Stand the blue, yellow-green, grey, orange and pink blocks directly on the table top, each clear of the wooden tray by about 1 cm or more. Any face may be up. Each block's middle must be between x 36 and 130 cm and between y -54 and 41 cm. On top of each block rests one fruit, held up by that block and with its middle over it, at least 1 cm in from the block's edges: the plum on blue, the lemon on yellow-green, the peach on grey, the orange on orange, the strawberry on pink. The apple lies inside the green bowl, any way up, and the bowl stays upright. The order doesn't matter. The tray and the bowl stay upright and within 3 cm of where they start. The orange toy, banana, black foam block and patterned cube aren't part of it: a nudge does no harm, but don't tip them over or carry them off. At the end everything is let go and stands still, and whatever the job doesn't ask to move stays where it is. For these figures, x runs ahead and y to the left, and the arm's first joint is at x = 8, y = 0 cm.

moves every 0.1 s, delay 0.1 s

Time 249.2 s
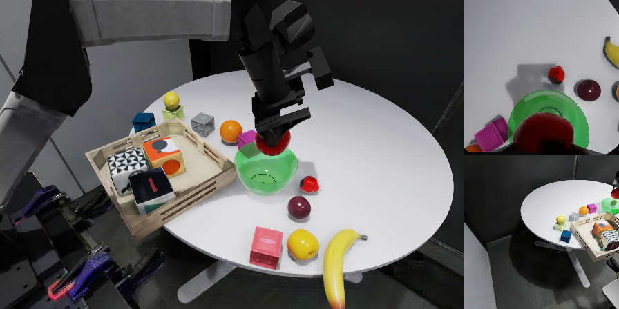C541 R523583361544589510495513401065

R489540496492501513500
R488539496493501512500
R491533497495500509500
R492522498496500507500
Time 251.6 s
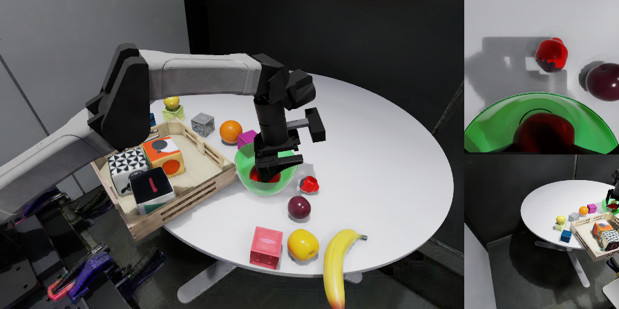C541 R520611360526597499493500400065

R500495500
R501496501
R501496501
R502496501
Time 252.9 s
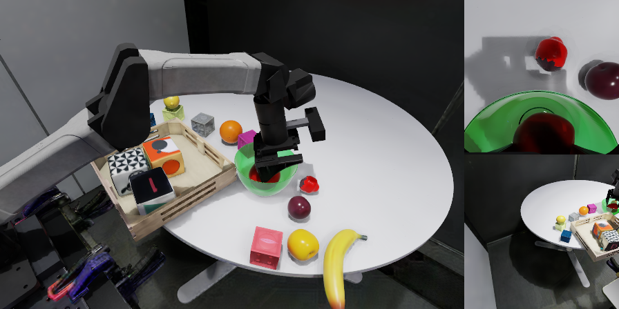C541 R520610360526597499493500400065

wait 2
R500499500500500500514
R500499500500500500510
R500499500500500500508
hold
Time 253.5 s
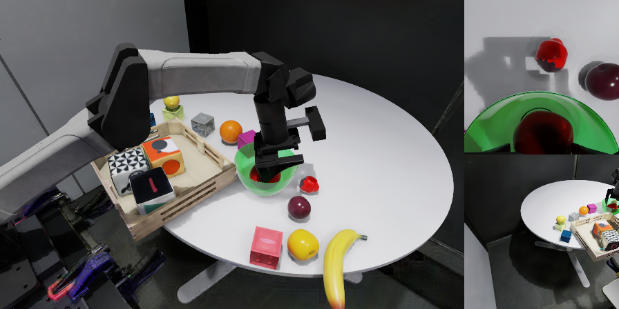C541 R521610360526597499493501400075

hold
hold
R498487499500500499500
R497473499501500497500
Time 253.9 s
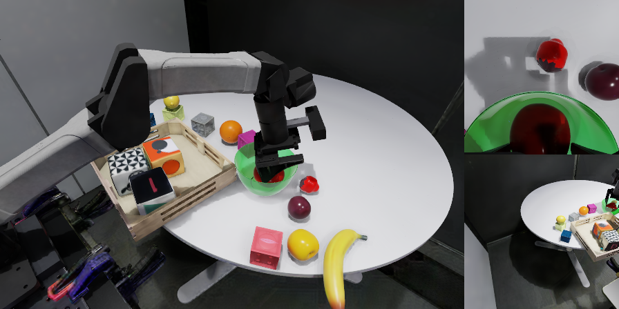C541 R521610360526597499493500400075

R497460499503498494500
R496447499504496492500
R500442496505493488500
R506443494506490484500
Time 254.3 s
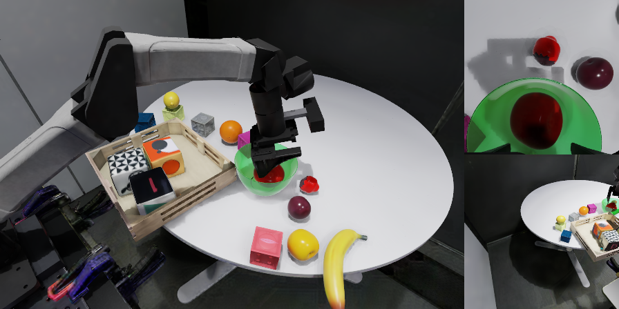C541 R518599358529596500494502400075

R507455483506489483500
R510464477505489483500
R515475467504490483500
R521480461503491482500
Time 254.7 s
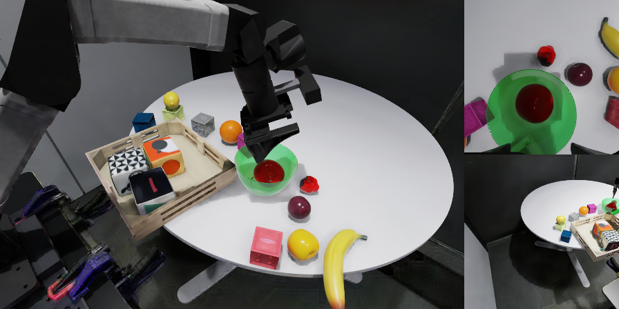C541 R515587352538592506503505400075

R523485459503492481500
R523486460502492480500
R524486462501492479500
R524485462500492478500
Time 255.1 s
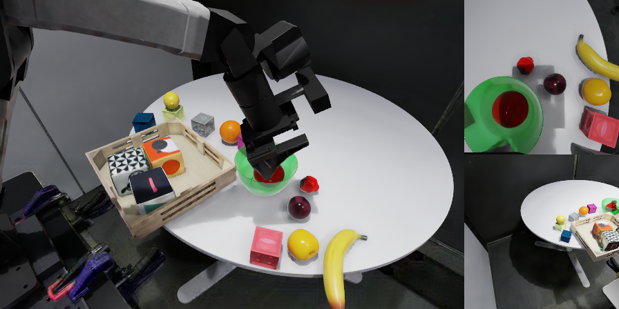C541 R517586340547588508507506400075

R526485462499492477500
R526485460499492477500
R528488460498495479500
R529491460498497481500
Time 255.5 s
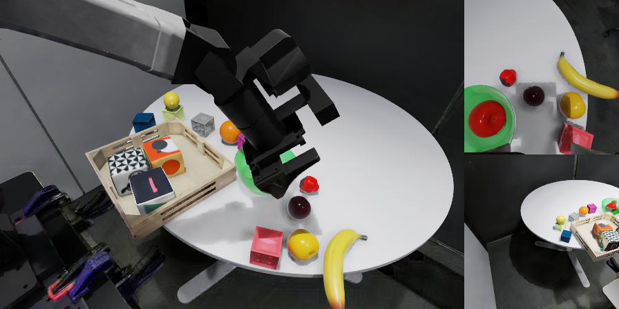C541 R522585325560580510512503401075

R528501465498500487500
R526511469498501493500
R521524479498500499500
R517537488498499504500
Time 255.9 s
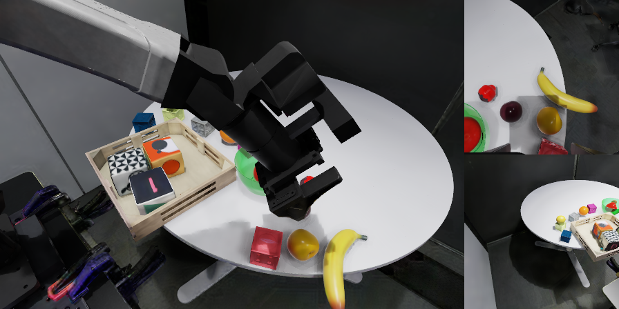C541 R527585316566575507509502400075

R513539494498499505500
R508535496498498505500
R505527496498498504500
R506522496498498503500
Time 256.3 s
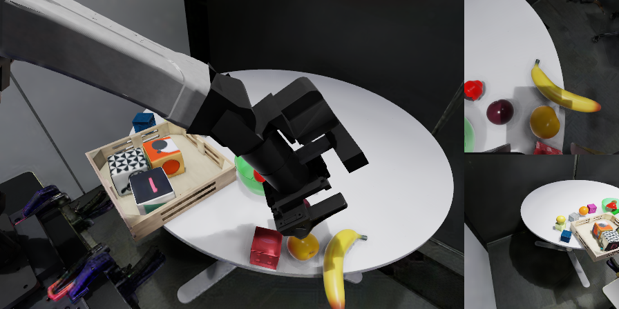C541 R529595314561579506508501400075

R504521496499498503500
R502522496499498504500
R500523496499498504500
R500522495498499504500
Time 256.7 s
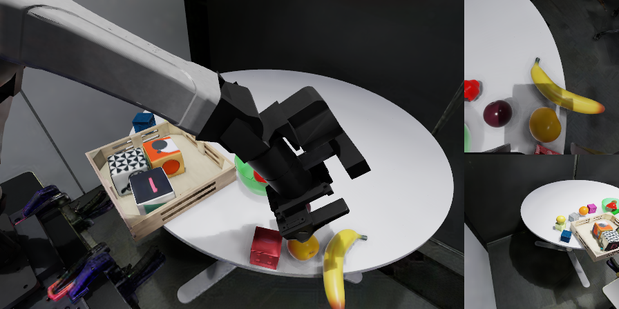C541 R531598315559580506508501400075

R499522495498499504500
R499522495498499505500
R499520495498499504500
R499517495498499504500
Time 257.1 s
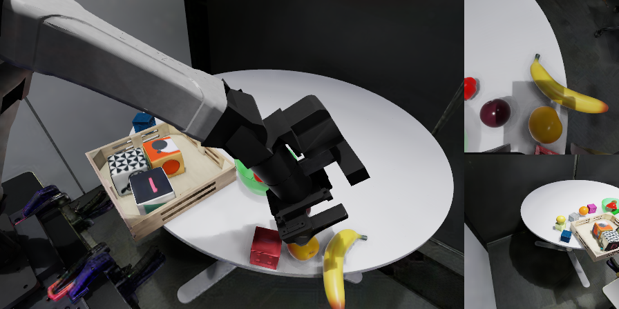C541 R531601315558581506508501400075

R498515495499499503500
R498514495499499503500
R498514495498499503500
R498514495498499503500
R498512495499499503500
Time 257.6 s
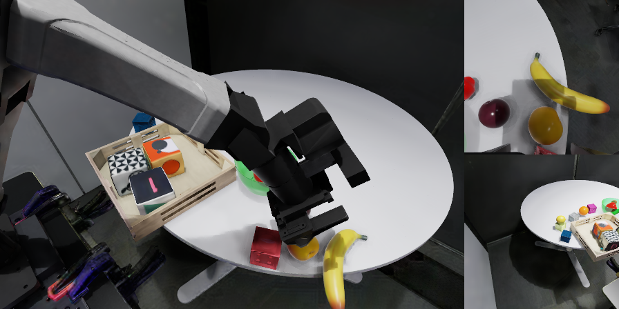C541 R531603314557582506509501400075

R498508495
R499502496
R500499498
hold
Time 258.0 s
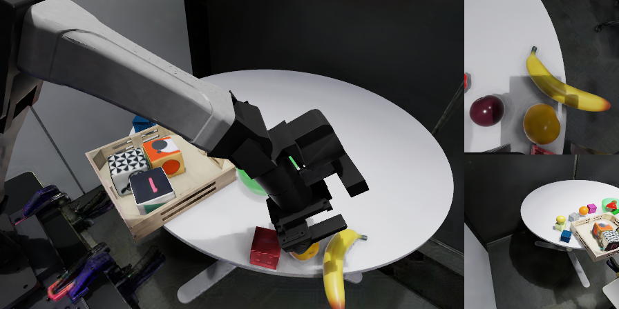C541 R530605313555583505509500400075

R500499502
R500499502
R500499502
hold
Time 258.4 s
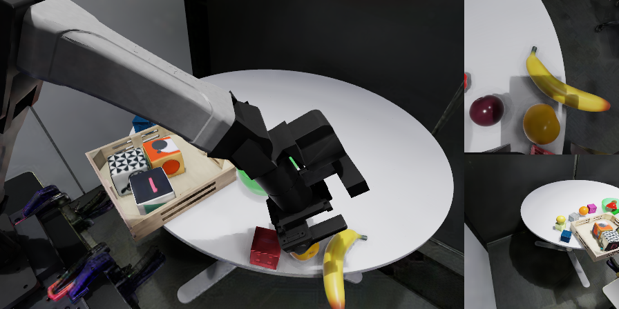C541 R530605313555583505509500400075

hold
R508507500
R514513500
R516516499
R513519499
R510518499
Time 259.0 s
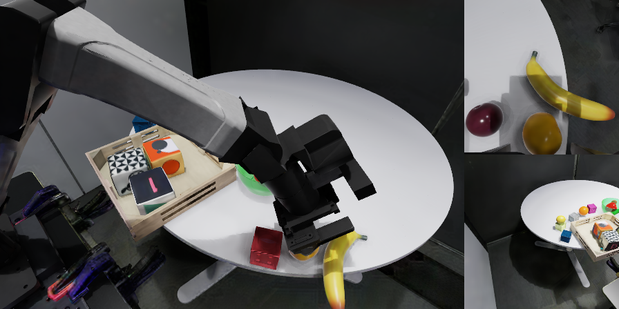C541 R533608313555583506509501400075

R511514498
R511511498
R511509498499500499500
R511507498
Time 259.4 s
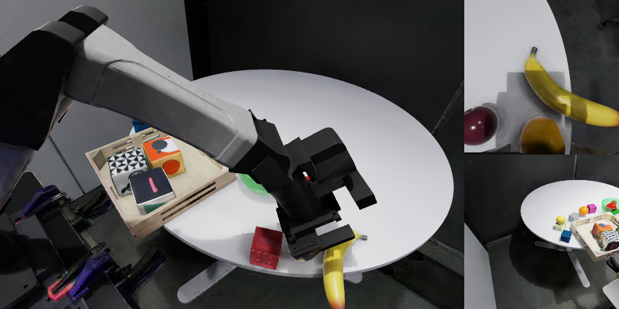C541 R535612314553584506510501400075

R506507498
R500508497499500501500
R498509497
R498509497
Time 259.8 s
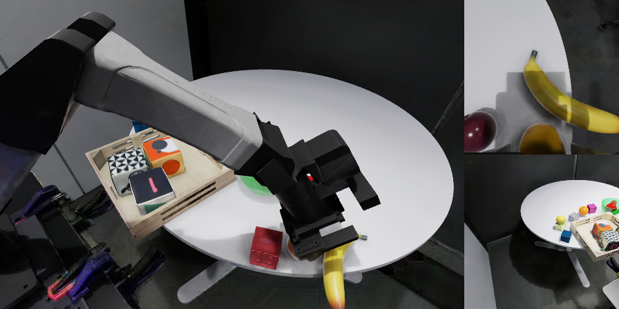C541 R537613314554584506510500401075

R498508497
R498508497
R498508497
R498507497
R499506498
R499503498
R500502498
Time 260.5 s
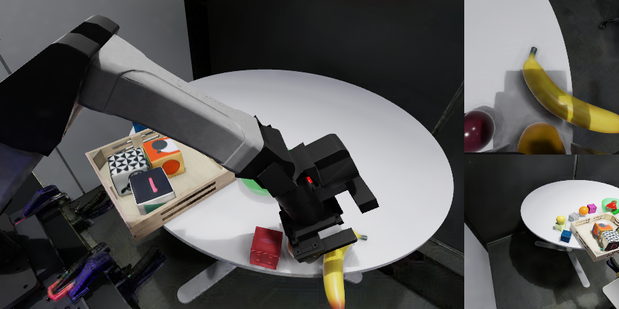C541 R536615313553585505510500401075

R500502499
hold
hold
hold
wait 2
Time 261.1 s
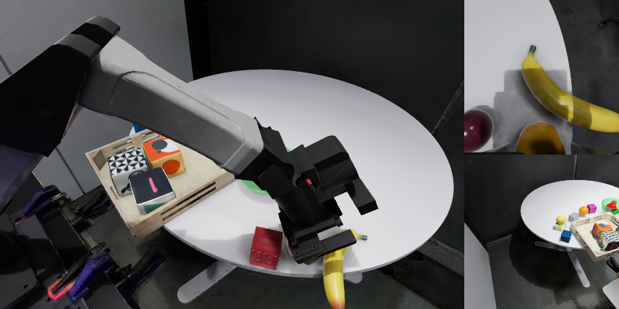C541 R536615313552585505510500401075

hold
hold
hold
hold
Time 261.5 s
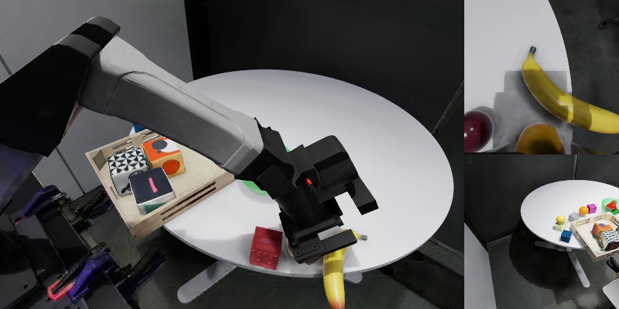C541 R536615313553585505510500401075

R499500500501500500495
R499500500501500500495
R500500500500500500489
R501498500500500500489
R501497499500500500489
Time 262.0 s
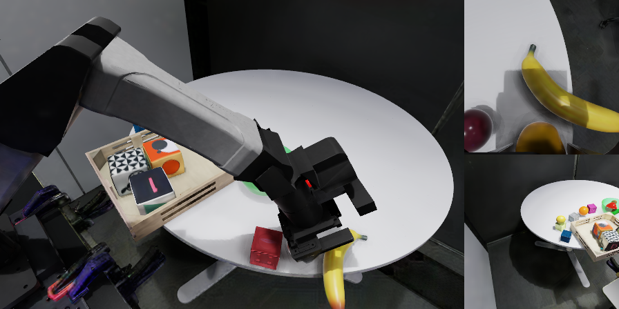C541 R536616313553585505510500401057

R501497500500500500489
R501497500500500500495
R501497500500500499489
R501498500500500499495
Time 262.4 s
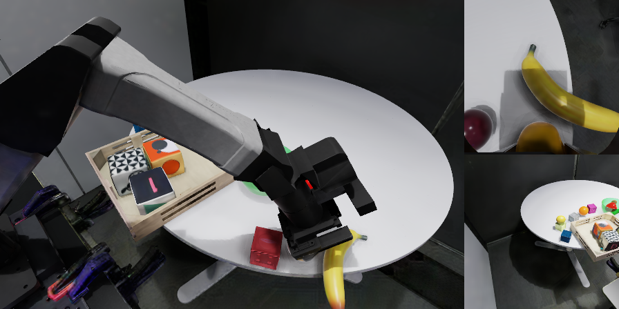C541 R536616313553585505510500401056

R501498500500500500495
R501498500500500500495
R501498500500500500505
R501483500500500497500
R501469500501500495500
R501455500501500492500
R501442500501500490500
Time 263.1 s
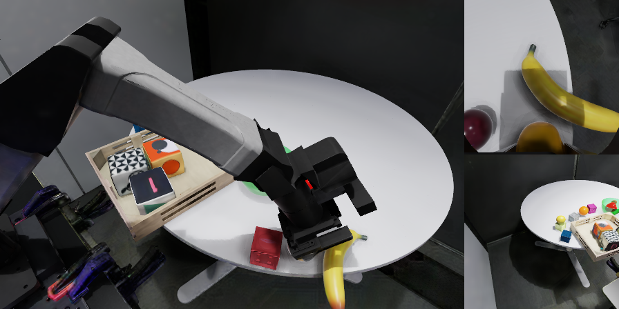C541 R536615313553585505510500401055

R501430501501500488500
R501426502501500487500
R495432506501499489500
R489440511501498492500
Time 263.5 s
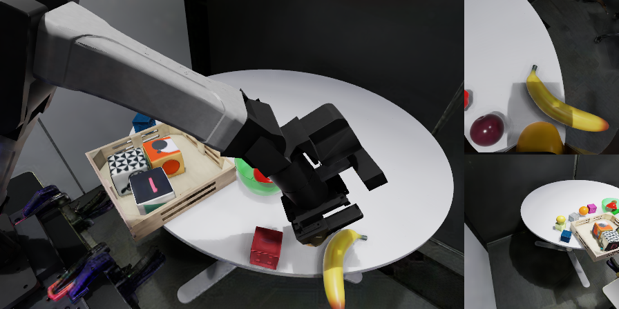C541 R538600313562579506510500401055

R482450520501495495500
R476457527501494497500
R470466537500492499500
R467471543500490500500
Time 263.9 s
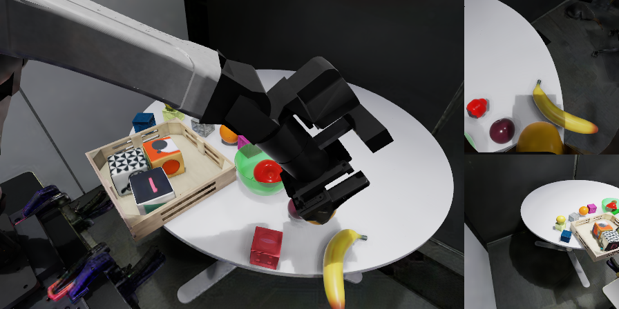C541 R537587316567573508512500401055

R466478545500490502500
R466484543500490502500
R466487541500490503500
R465489540499490504500
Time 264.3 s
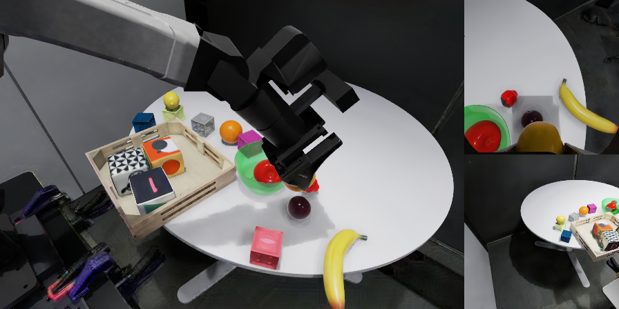C541 R530583330566574516523500403055

R466488540499490503500
R465487540499490503500
R465486540500490502500
R465486539500490502500
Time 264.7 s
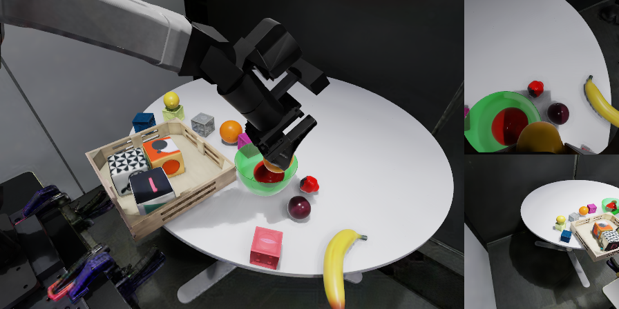C541 R522584345561576523535500407055

R465487538500490502500
R465487538499490502500
R465487538499490502500
R465487538499490502500
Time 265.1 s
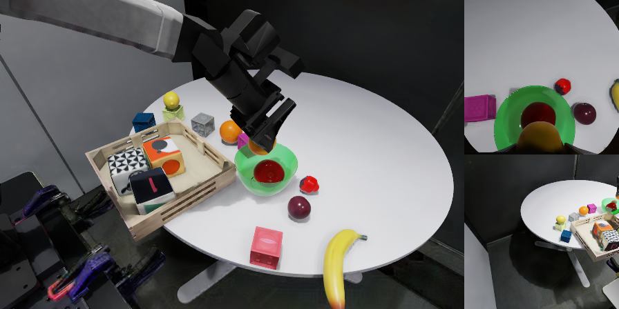C541 R516584356557577528545500410055

R467485538500490501500
R469484538500490501500
R471483538500490500500
R473482540501490500500
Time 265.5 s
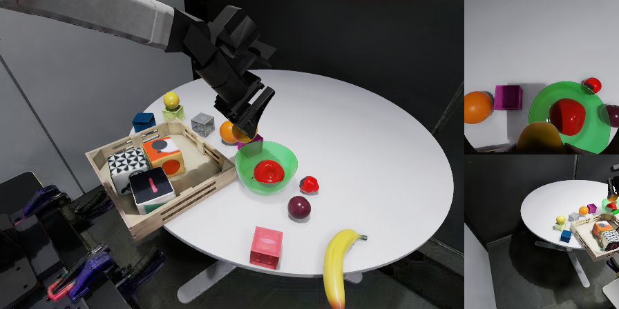C541 R507585368551579534555500416055

R474483541501490500500
R473487540500490500500
R472494539499490502500
R470500538498490503500
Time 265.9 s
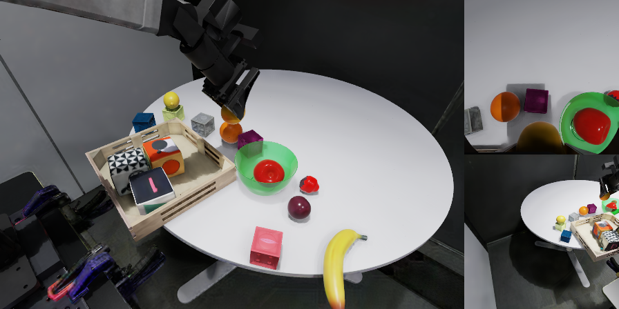C541 R499579383548577541565500424055

R470504537497491504500
R469505536497491504500
R470501537497491503500
R471499537498491502500
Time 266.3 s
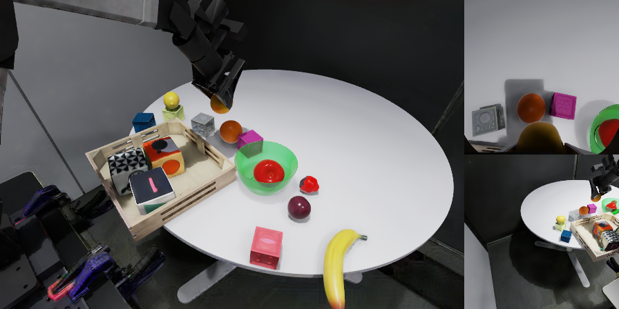C541 R493581393543578544572500430055

R472497538499491501500
R472498538499492501500
R473501538499492501500
R474505539499492501500
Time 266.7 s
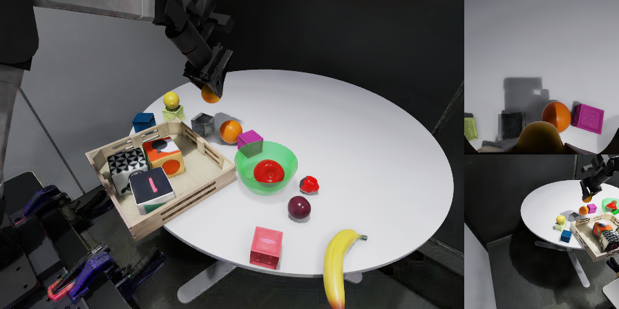C541 R486580406539578549578500438055

R475513535498493502500
R477520532497494502500
R482529521496496503500
R486533512494497504500
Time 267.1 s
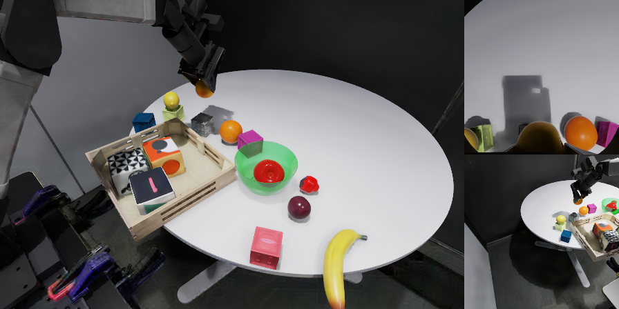C541 R480584418535578553583500445055

R491527506495499503500
R493522504496500503500
R494515502497500502500
R495512501498500502500
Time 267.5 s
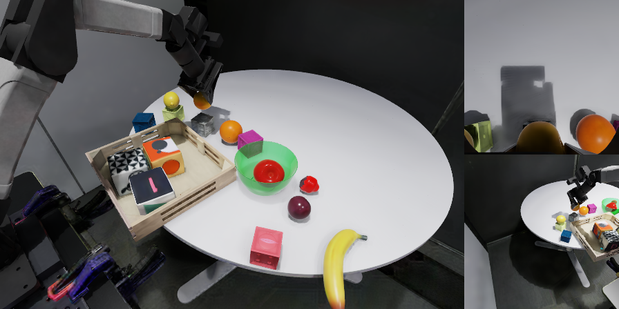C541 R478594419531582549584500446055

R495511501498500502500
R495511501
R494512502497500502500
R494513502497500502500
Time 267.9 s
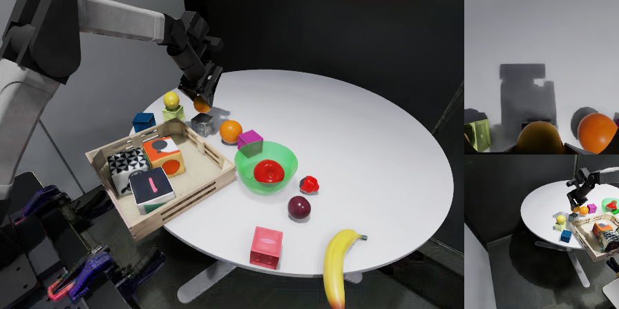C541 R478597419530583547584500446055

R494513501497500502500
R494511500498500502500
R494505501
R494503501
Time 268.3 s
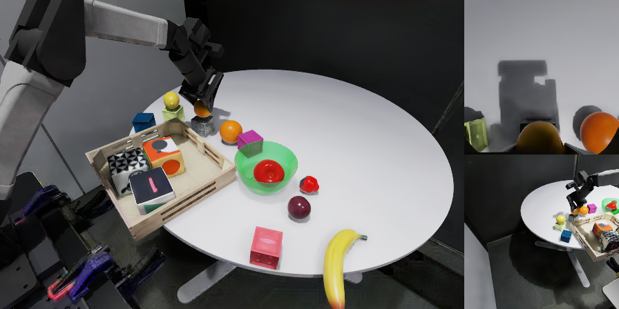C541 R477600419529584546584500446055

R494503502
R494503502
R494503502
R495503501
R495503501
R495503501
R495503501
R496503500
R498502499
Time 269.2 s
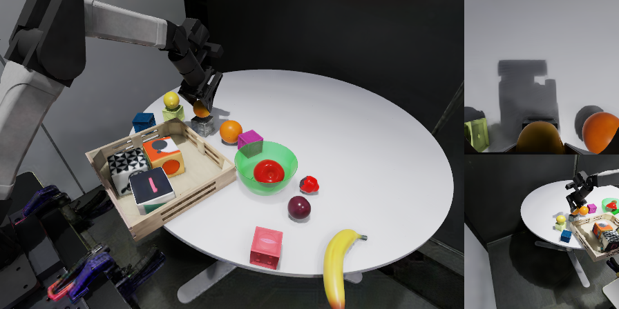C541 R477601419529584546585500447055

hold
R500501498
R501501498
R501501498
R501501498
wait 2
R500501499499500500520
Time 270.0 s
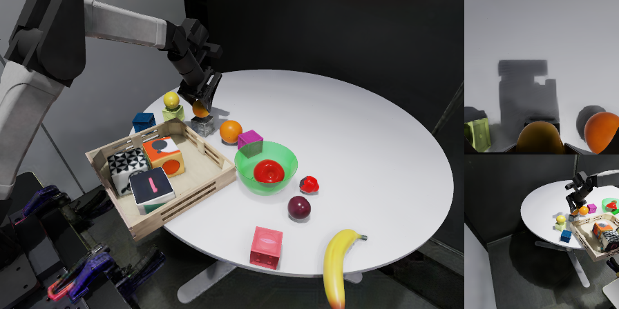C541 R476601420528584546584501446055

R499501499499500500520
R500500499499500500514
hold
hold
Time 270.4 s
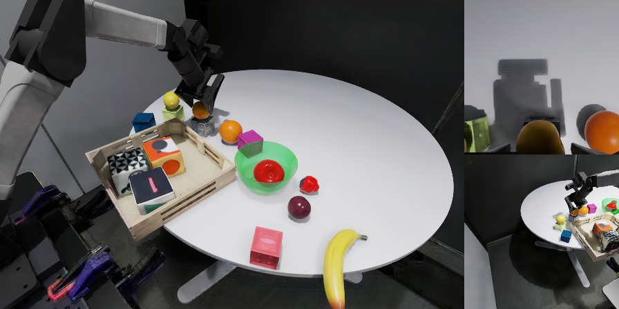C541 R476602419528585545584501446075

R501498501
R501497502
R500483499502500498500
R499469496504500497500
R501460487505500497500
R503450479506499496500
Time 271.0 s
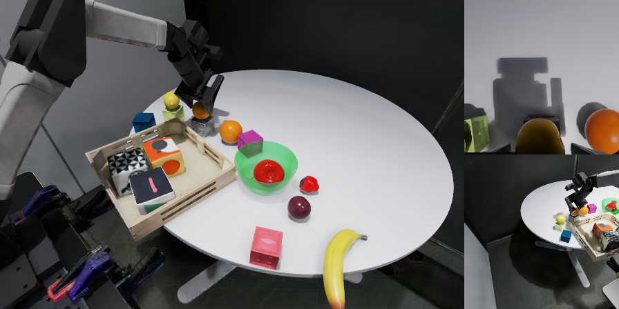C541 R475602418527586544584500446075

R508447471506497496500
R517449466507496496500
R523460461506494497500
R522472459504493499500
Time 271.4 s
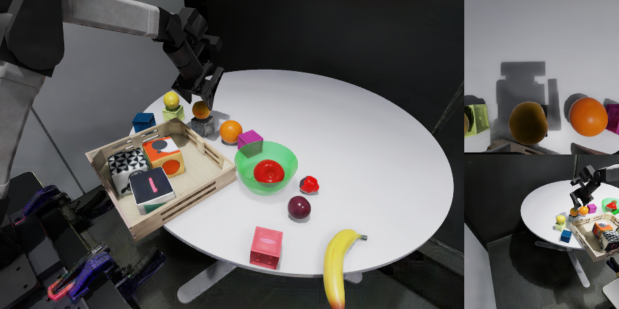C541 R478593410529584545584500446075

R520480460504492500495
R516482462504490500495
R514481463505490499500
R514478465506490498500
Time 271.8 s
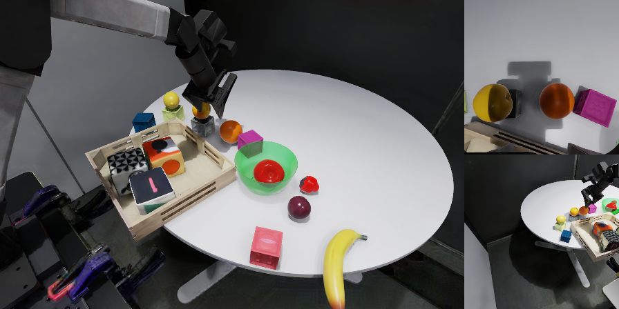C541 R486592396526586545585502447068

R515476465507491498500
R516476465508491497500
R517477465508491497500
R516479464508491496500
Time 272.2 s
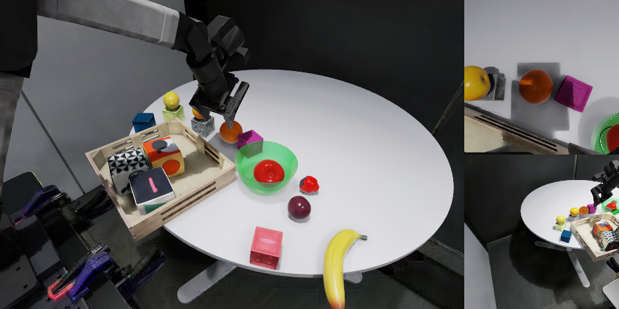C541 R492592383523585547586505450069

R516479465508492495500
R515479465508492495500
R516478466509492494500
R517477467510492493500
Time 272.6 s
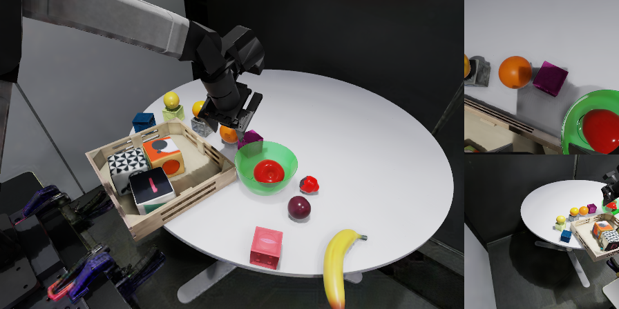C541 R500592369521583551587507452069

R516478466510493493500
R517478466510493492500
R517478467510493491500
R517478467509493490500
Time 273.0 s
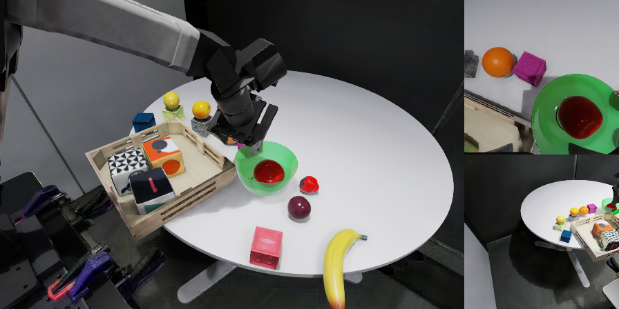C541 R505592358521581555588509453069

R518477468509493489500
R518477468509493488500
R518478467509493487500
R519479467509494487500
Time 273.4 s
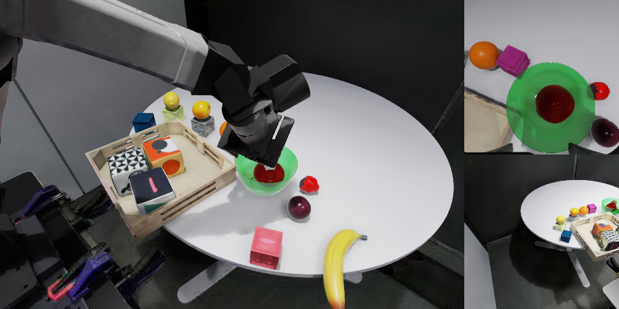C541 R512591344524576560589508454069

R519481467509494487500
R520482468509494486500
R522483468508494485500
R524485469508494485500
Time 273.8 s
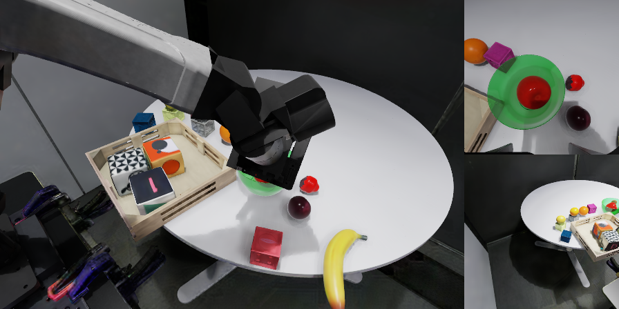C541 R517589333529571564589505455069

R528488469508493484500
R532490470507493483500
R534498474506494485500
R534504479505494487500
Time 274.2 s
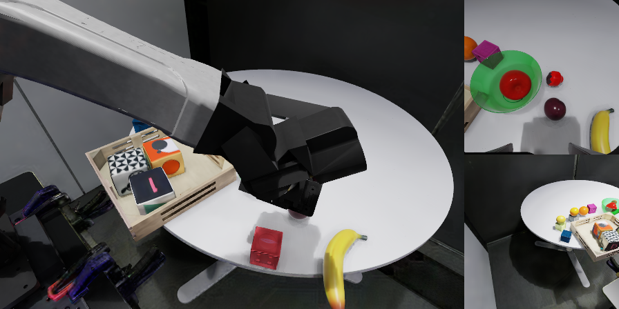C541 R524589321534565568590500456069

R533512493504494490500
R529519505504493493500
R522521516503493495500
R518518520503492495500
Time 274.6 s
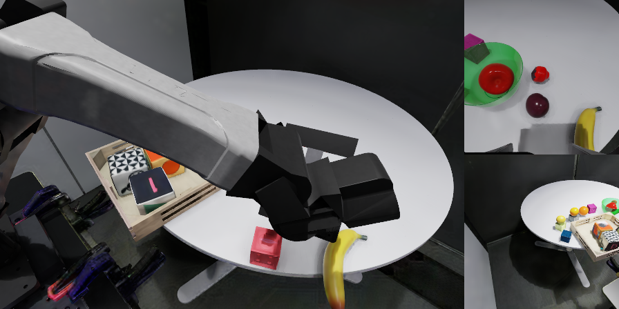C541 R532597316534562570590500457069

R515510521502493494500
R513505521502493493500
R511502518502494493500
R511501514502495493500
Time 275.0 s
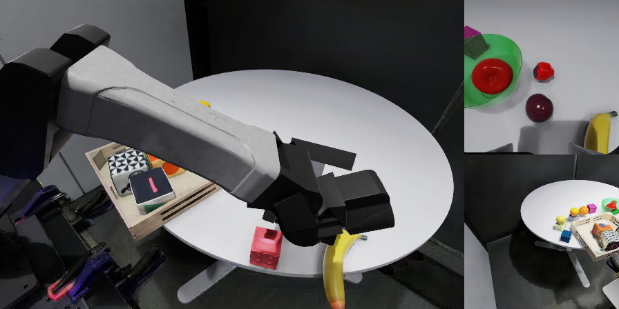C541 R533605321528563572592503461069

R512501511502495493500
R511500510502496493500
R511499511502496493500
R510499511503495494500
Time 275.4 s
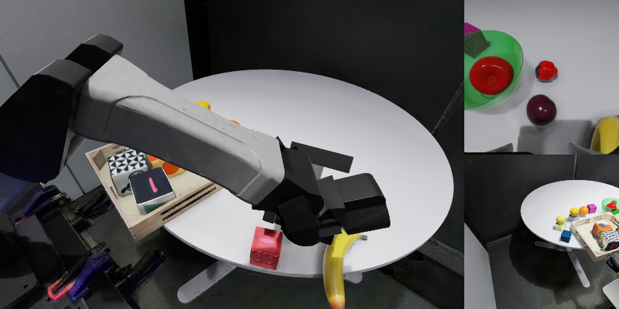C541 R533608322527564572592504462069

R510500512503495494500
R510500511502496494500
R507497509502496494500
R507494508502496494500
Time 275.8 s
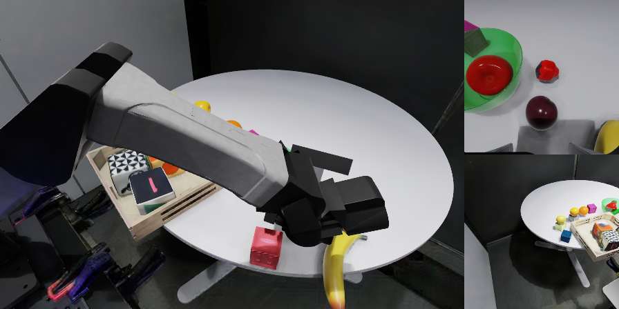C541 R533610324526563573593505463069

R508493507502497493500
R508493506502497493500
R508493506502497494500
R507494506502497494500
